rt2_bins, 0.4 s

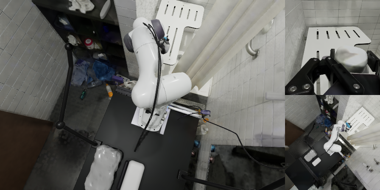R 719 108 269, 96 -14 -25, -14 -99 0, 58. Camera -220 14 1390, 29 9 -95, 31 -95 0

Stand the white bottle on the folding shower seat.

0 131 130 125 128 128 128 200
